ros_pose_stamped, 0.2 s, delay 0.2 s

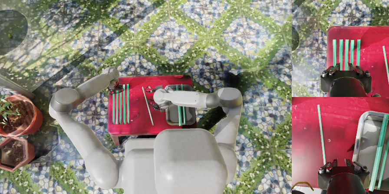R 382 -30 50, 0 0 -100, 17 -98 0, 24. L 503 261 72, 0 0 -100, 4 -100 0, 24. Camera 47 56 1433, 29 0 -96, -2 -100 -1
right_pose: {position: {x: 0.3822, y: -0.0299, z: 0.0495}, orientation: {x: 0.996, y: 0.087, z: -0.001, w: 0.000}}
right_gripper: {position: 0.0238}
left_pose: {position: {x: 0.5030, y: 0.2611, z: 0.0722}, orientation: {x: -1.000, y: -0.022, z: 0.002, w: 0.000}}
left_gripper: {position: 0.0237}

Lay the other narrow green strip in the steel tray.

right_pose: {position: {x: 0.4060, y: 0.0181, z: 0.0396}, orientation: {x: 0.994, y: 0.108, z: -0.002, w: -0.001}}
right_gripper: {position: 0.0236}
left_pose: {position: {x: 0.5027, y: 0.2605, z: 0.0716}, orientation: {x: -1.000, y: -0.020, z: 0.003, w: 0.001}}
left_gripper: {position: 0.0241}
